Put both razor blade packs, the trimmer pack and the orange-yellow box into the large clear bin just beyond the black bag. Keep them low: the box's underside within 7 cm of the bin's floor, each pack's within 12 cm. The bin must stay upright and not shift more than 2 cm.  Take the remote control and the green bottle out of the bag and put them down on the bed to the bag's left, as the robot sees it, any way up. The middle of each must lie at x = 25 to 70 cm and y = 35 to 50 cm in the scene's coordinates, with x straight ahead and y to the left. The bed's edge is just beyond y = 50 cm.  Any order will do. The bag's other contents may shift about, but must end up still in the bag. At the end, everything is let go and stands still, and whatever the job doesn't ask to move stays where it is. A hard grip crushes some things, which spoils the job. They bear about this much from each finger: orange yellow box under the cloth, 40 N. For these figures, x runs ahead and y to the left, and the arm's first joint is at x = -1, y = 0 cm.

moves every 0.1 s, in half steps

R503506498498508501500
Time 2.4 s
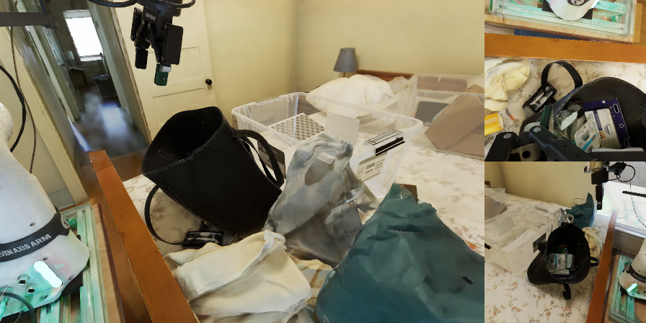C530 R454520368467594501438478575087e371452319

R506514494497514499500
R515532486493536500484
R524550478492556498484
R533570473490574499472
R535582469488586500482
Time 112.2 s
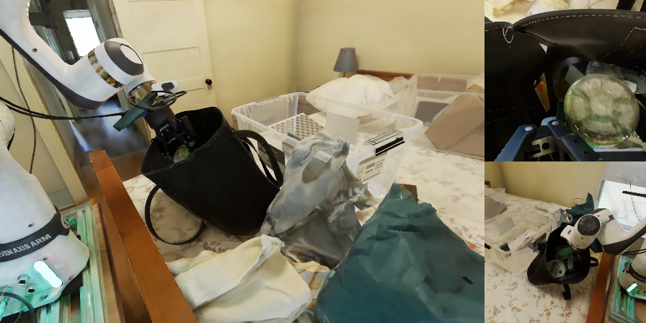C530 R457579396550583474421556526064e376450339

R437384485512502477490
R460410484509502480490
R482436485507500484490
R494454490504500491490
R499464494503498493490e469516465
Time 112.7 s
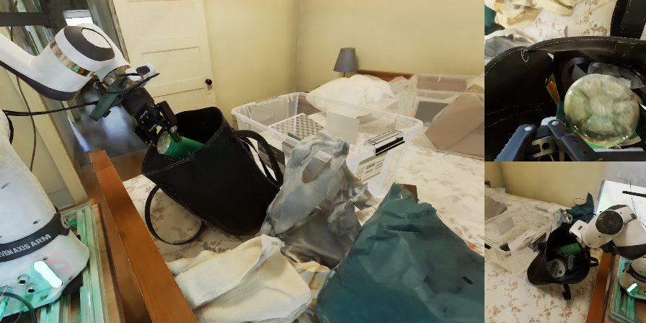C530 R450569395555580476426560530064e361454326

R501468497501498495490
R502468499503498493490
R502468499503498493490
R503470501503498493490
R502476499
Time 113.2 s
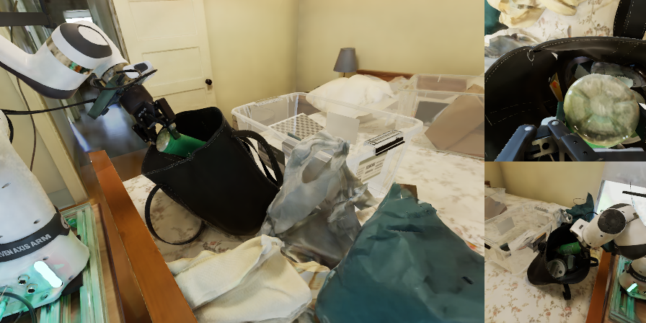C530 R450567395557579477427561529064e360455324

R502484499
R501494497
hold
hold
R501504502
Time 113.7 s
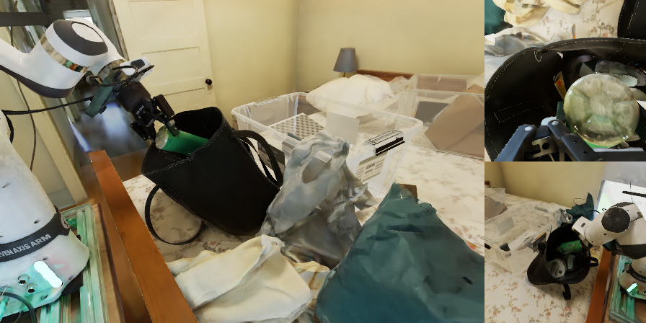C530 R450565394558578478428562530064e357456321

R500504504
R500502504
R500502504
R491494508503502501490
R484486512505504497490
R460460522513508490490
R442432531519512481490
R422402545529516471490
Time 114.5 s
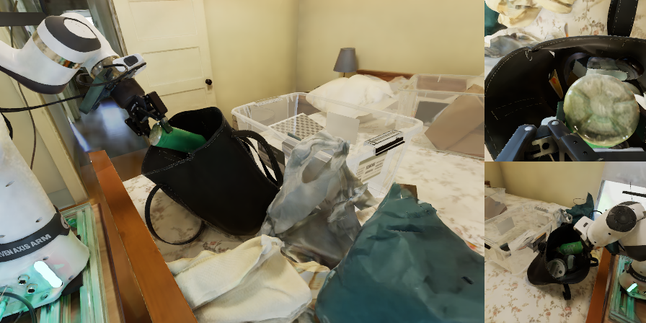C530 R444562397558579480429561535064e355458317

R409384555536518464490
R416384565538518463490
R429392571539518464490
R455414588536516471490
R475434602535514476490
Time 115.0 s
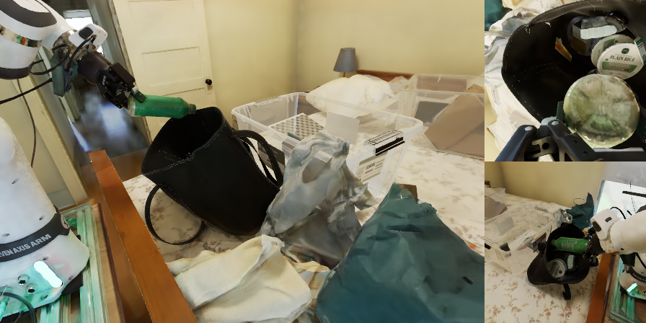C530 R429544411571570493444562554064e347465308

R499462629531514486490
R517484656531512493490e529444639
R538514681528508499490
R548538693526506508490
R552562693523506514490
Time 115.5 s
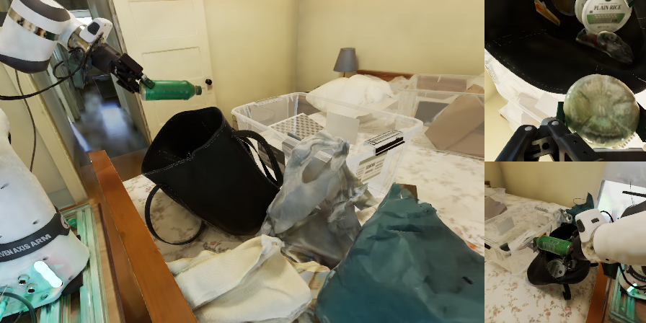C530 R432541435575566501450555566064e351459326

R552576689521506520490
R544582672521506520490
R536582659521506520490
R526584646523504519490
R519586636523506519490
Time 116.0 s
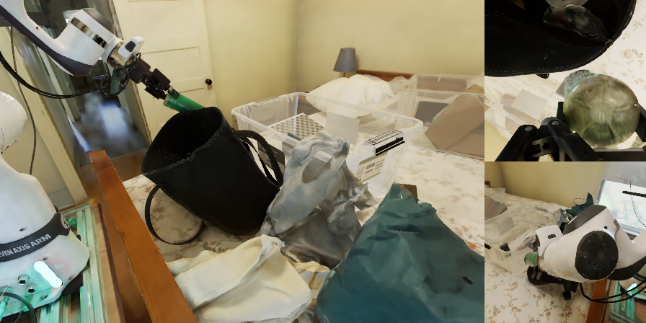C530 R442555459572569505449548571064e380452352

R517602639526508519490
R518620646529510520490
R517646644530512519490
R515664636528512516490
R510672628528514511490
